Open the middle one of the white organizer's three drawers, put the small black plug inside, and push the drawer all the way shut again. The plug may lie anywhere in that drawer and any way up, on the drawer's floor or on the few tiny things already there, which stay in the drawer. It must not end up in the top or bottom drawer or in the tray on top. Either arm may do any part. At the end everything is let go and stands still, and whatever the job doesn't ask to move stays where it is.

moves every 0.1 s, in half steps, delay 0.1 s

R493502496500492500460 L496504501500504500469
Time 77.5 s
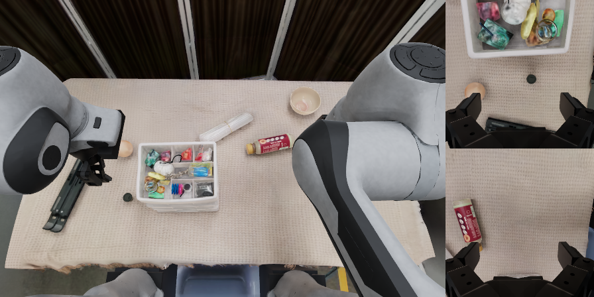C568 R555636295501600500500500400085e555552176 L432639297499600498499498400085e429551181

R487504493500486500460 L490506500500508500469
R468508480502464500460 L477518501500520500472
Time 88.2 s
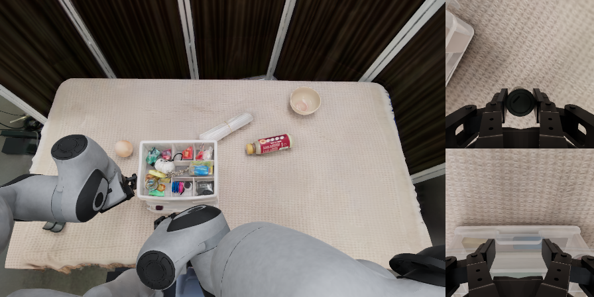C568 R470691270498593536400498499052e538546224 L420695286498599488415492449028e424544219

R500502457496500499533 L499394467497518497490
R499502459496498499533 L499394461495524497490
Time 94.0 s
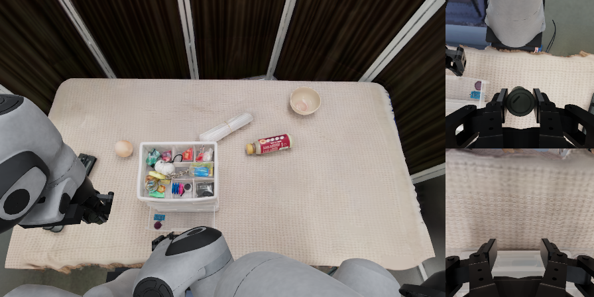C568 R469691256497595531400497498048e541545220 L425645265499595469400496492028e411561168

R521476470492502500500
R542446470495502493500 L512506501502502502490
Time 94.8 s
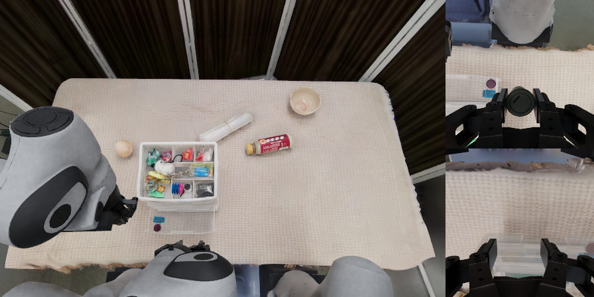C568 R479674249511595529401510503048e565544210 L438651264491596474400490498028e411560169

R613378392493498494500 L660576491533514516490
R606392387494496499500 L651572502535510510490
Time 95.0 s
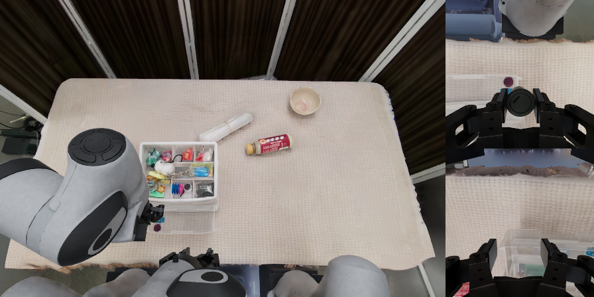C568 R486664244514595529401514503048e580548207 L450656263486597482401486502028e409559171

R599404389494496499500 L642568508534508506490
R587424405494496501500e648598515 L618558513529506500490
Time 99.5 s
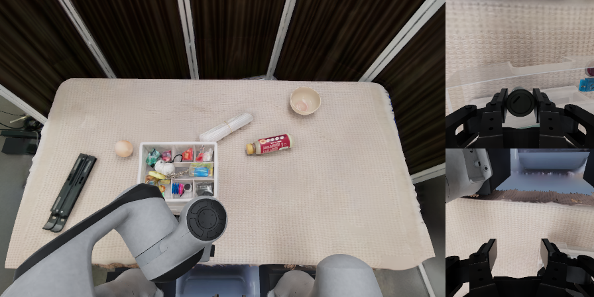C568 R503644223515595527401516500048e612567210 L476687266481598508402480505028e429545200

L496506499
L496506499
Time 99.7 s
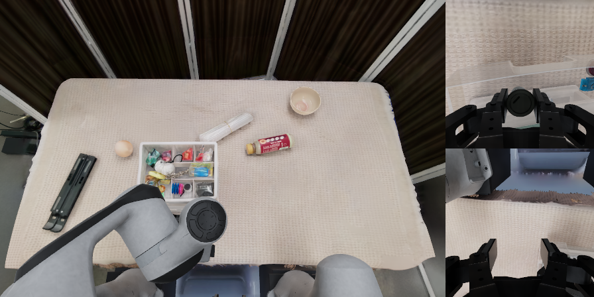C568 R503644223515595527401516500048e612567210 L476687267481598508402481505028e429545200

hold
hold
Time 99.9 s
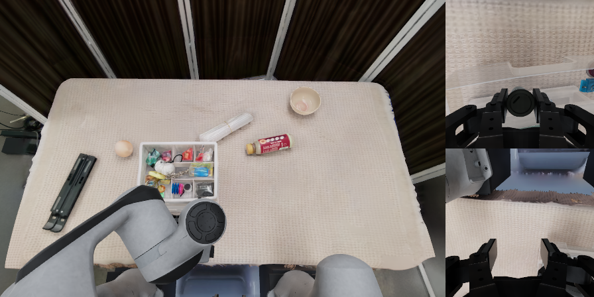C568 R503644223515595527401516500048e612567210 L476687266481598509402481505028e430545200

hold
hold
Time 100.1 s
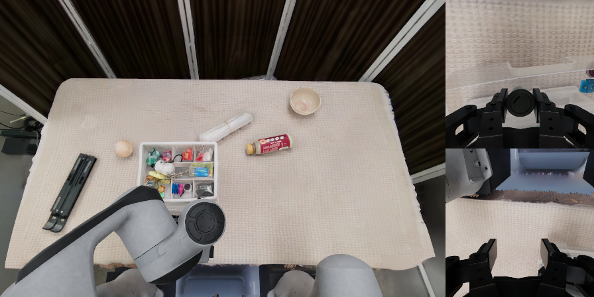C568 R503644223515595527401516500048e612567210 L476688266481598509402481505028e430545200

L502500500500500500515
L502500500500500500515
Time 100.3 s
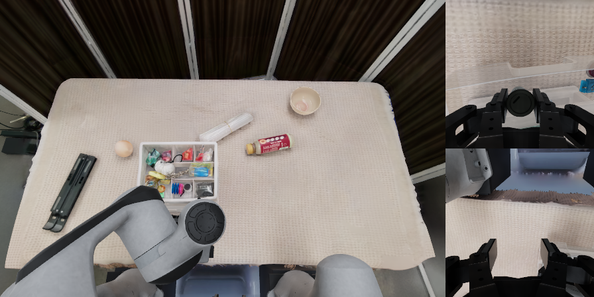C568 R503644223515595527401516500048e612567210 L476688266481598509402481505028e430545200

L502500500500500500515
L502500500498500500507
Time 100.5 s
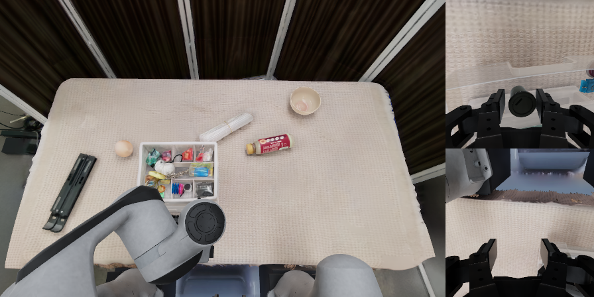C568 R503644223515595527401516500048e612567210 L476688267481598509402481505039e430545200

L502498500
L502498500
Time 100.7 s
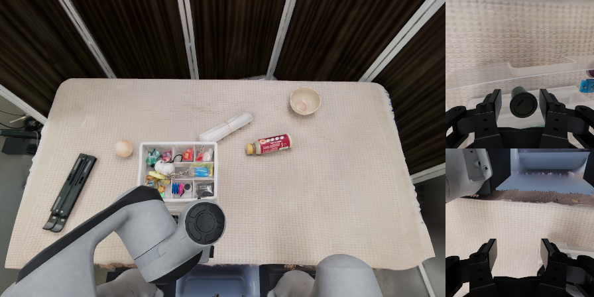C568 R503644223516595526401516500048e612566210 L476688267481598509402481505042e430545200

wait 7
L500486498
L501474496
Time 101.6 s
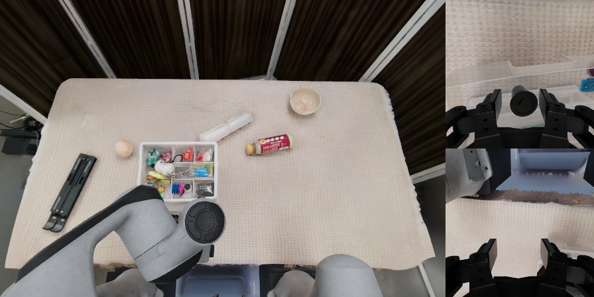C568 R503644223516595526401516500048e612566210 L476687267481598509402481504042e430545200

R493506505502500502500 L500446492
R488514509503498503500 L501418488
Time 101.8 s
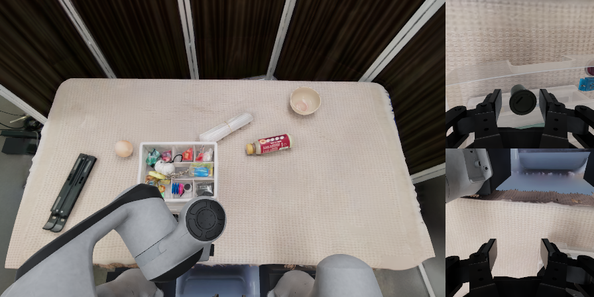C568 R503644223515595526401516500048e612566210 L476687267480598508402480505042e429545200

R487518511 L501412488
R476536525505498505500 L489402487505502495500
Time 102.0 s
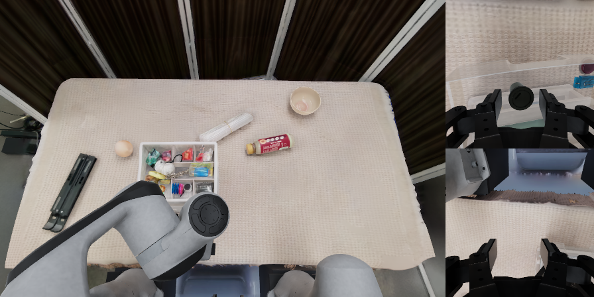C568 R502645223514595526401515500048e611566210 L476683267479598506402479505042e427545198

R462552541507498506500 L474400486506502493500
R461554546507498506500 L469414485504502493500
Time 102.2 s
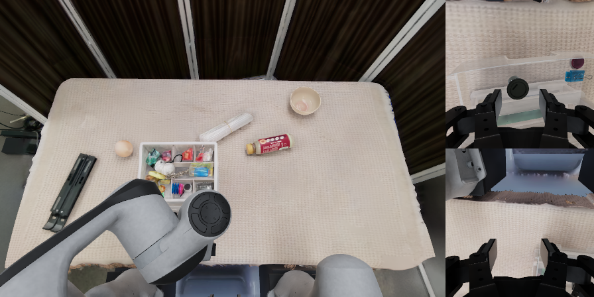C568 R500647223512596526401513499048e610565209 L476676267479597507403478505042e421547192

R459558552507498504500 L454420485502502490500
R459558552508498502500 L443424487502502490500
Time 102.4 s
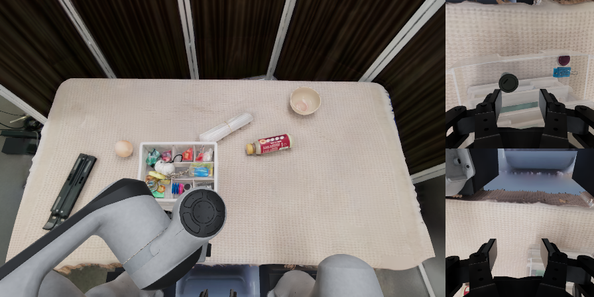C568 R497651225510596526401510499048e607562208 L473670267479597507402478505042e416550186

R455558553508498502500 L433428487500502490500
R468542542508498500500 L448448486502502490500
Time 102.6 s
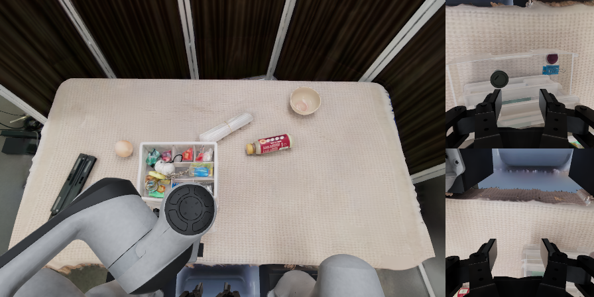C568 R493655228508596527400509499048e603559207 L470664267480598506402479505042e411554180

R468542540508498500500e433458507 L441450489504502491500
R466540541508498502500e428460510 L432450493504502491500
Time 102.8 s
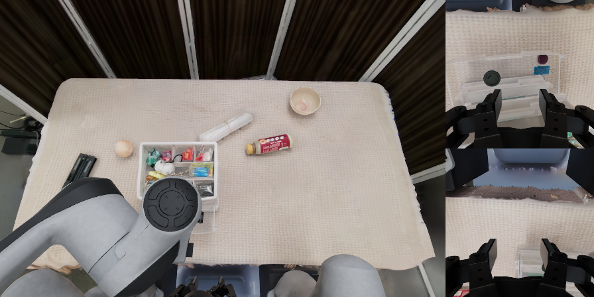C568 R491659230508596527400509499048e598556207 L466659266482598505402482506042e406558176

R459544544507500504500 L419444494504502493500
R469534536507502504500 L433456497505502495500
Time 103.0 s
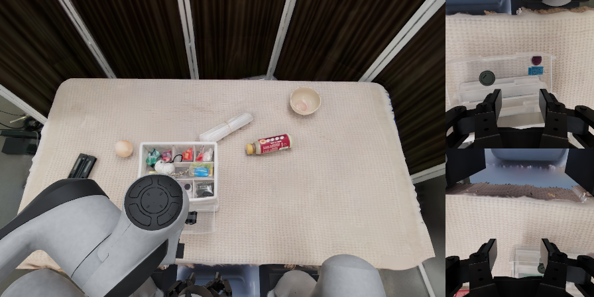C568 R488662232507596527400508497048e593553207 L463656266484599503402483506042e403562171

R469538536508502502500 L433452497507502495500
R465538537508502502500 L431446497507502495500
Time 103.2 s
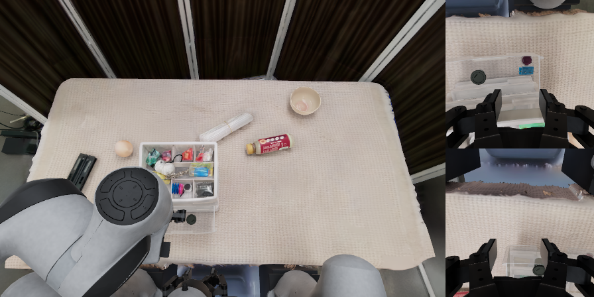C568 R486665234506596527400507498048e588551207 L458652266485599503401485506042e401566167

R458540542507502504500 L423438497505502495500
R463532535506502501500 L437448498505502495500
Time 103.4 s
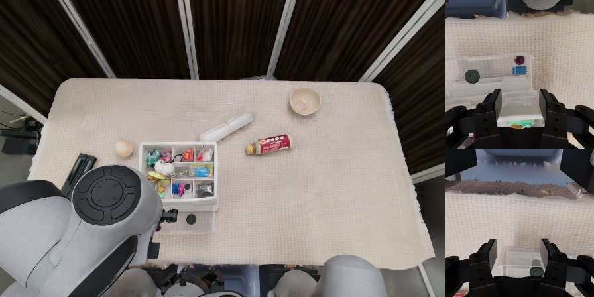C568 R484668236505596528400506498048e584549207 L454649266486599502401486506042e400570163

R461534536506504501500 L436444500505502495500
R456538539508504502500 L433442499505502497500
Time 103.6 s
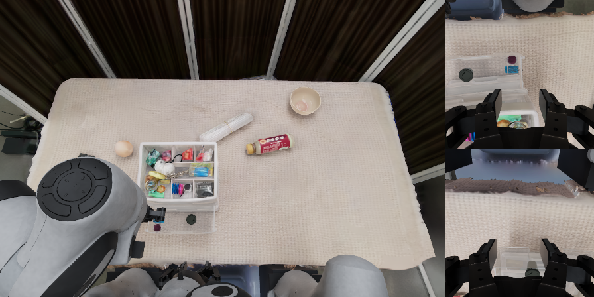C568 R482671238504596528400505498048e578547208 L449644266488599502401488506042e399573160

R449542542507502504500 L427438498503502497500e486556462
R444552547507502504500 L425434497e487554466
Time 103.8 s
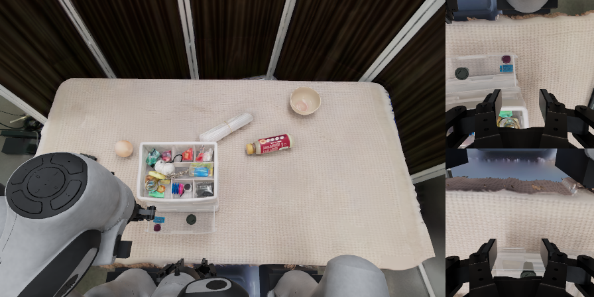C568 R479673239504596528400504499048e572545208 L445640266488599502401488506042e399576158

R437562549505502503500 L427434496503502495500
R450548540505502503500 L448452494505504497500
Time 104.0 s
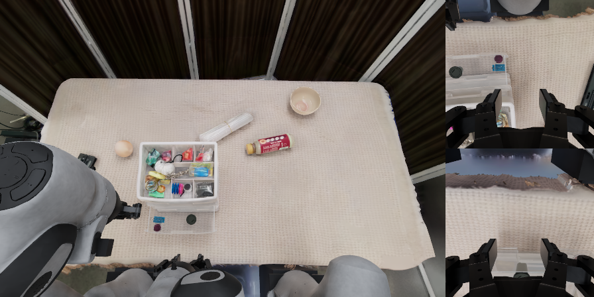C568 R476677242502596529400502499048e565544210 L440636267489599501401489506042e398578157

R458540542 L460466495505504497500
R463528547508500502500 L471476493506502499500
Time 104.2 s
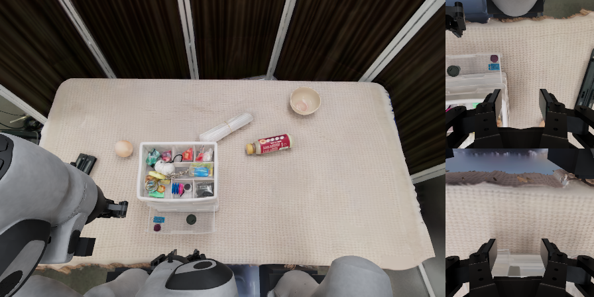C568 R473681245502596529400502500048e557544212 L436632267491600501401491506042e398579156

R472512559510500502500 L477486493
R479502567512500503500 L483492492
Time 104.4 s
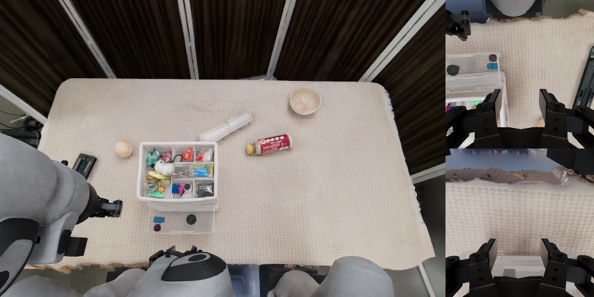C568 R471684247502596529400502500048e552544213 L435630267492600501401492506042e398580155

R486496573512500503500 L487496493506504501500
R487494575514500503500 L490498491506504501500
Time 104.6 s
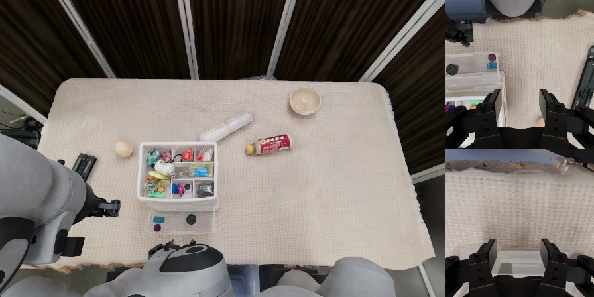C568 R471685252502595531400502500048e549544215 L434630267492600501401492506042e398580155

R489494573514500503500 L490498491506504501500
R489494573512500503500 L492500492
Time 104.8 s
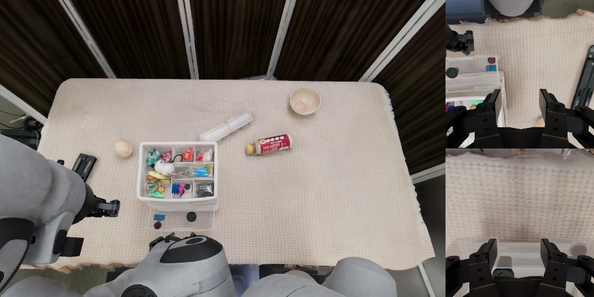C568 R471684257502595533400502500048e548544216 L434629267491600501401491507042e398580155

R490494555510500502500 L495502495
R488494553510498502500 L497506495
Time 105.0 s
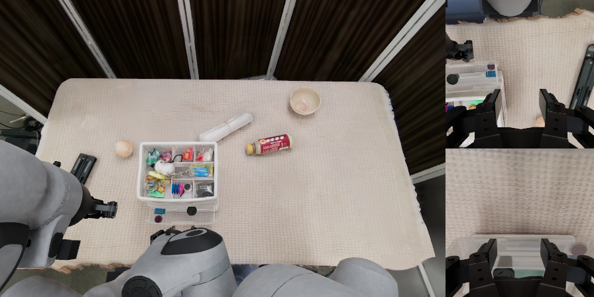C568 R471684261502594534400502501048e547544217 L433628266491600502401491507042e398582154

R487494546510498502500 L498510498
R488494544510498502500 L500510498e490500506
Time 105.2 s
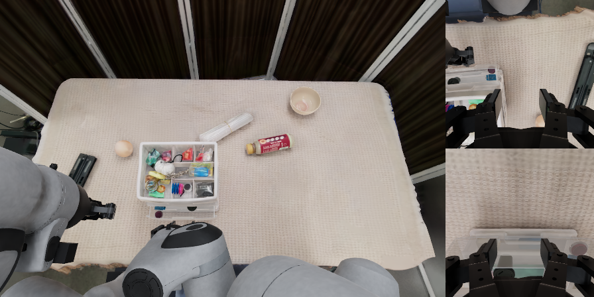C568 R471684264502594535400502501048e546544218 L433628266492600504401491507042e397583153

R487494538508498502500 L502506500e490496508
R488494534507500504500 L502502502
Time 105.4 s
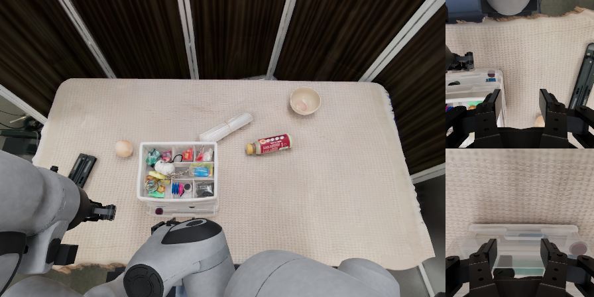C568 R471684266502593536400502501048e545544218 L432629265491600504401491508042e397584153

R489494532505498503500 L503500503
R489494532505498503500 L505498503
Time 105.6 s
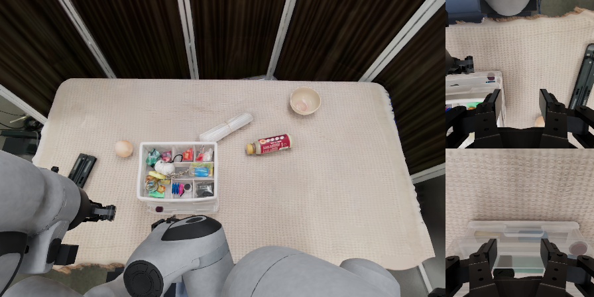C568 R471685268503593536400502501048e545544219 L432630265491600503401491508042e397584153

R489492528505498503500 L505498503
R489492530506498501500 L505498503
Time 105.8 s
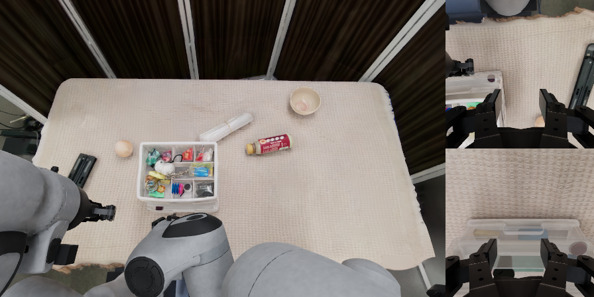C568 R471685269502593536400502502048e545544219 L432630265491600503401491508042e397584153

R489492530506496501500 L503498503
R489492528506496501500 L503498503
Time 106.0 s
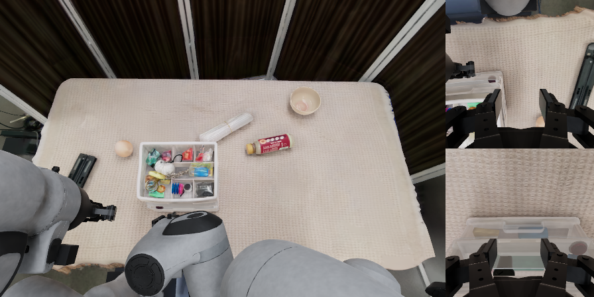C568 R471685270502593536400502502048e544544220 L432630265491600503401491508042e396584153

R490492524506496501500 L501498504
R489492520506494501500 L501498504
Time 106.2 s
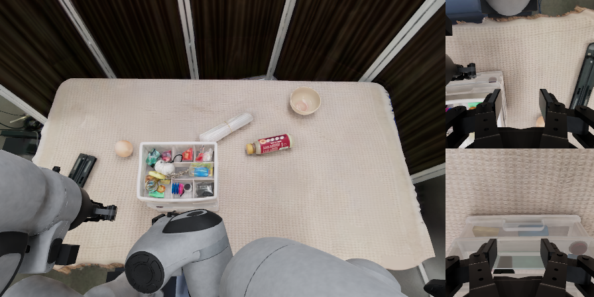C568 R470685271503593537400502503048e544545220 L433630265491600503401491508042e396584153

R490492516506494501500 L499498504
R490492516506494501500
